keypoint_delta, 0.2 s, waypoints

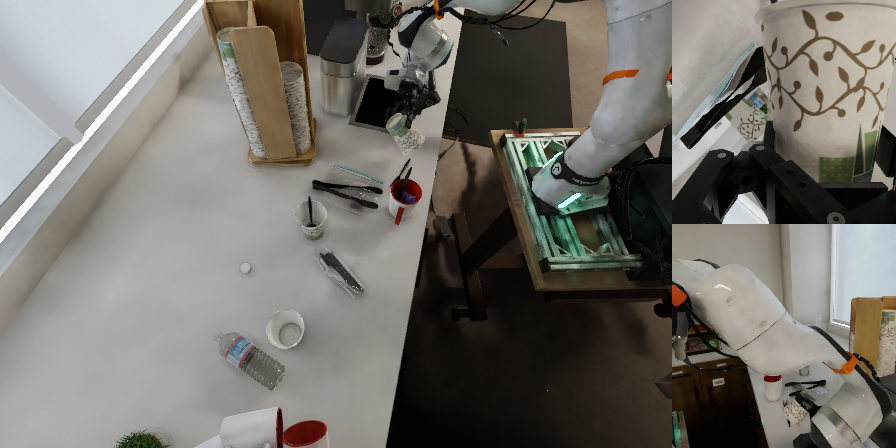R 197 745 716, -27 18 -95, 62 -72 -31, 68. Camera 857, 0 89 45, 100 0 0

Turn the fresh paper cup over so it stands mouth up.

R499493498545529494462478506
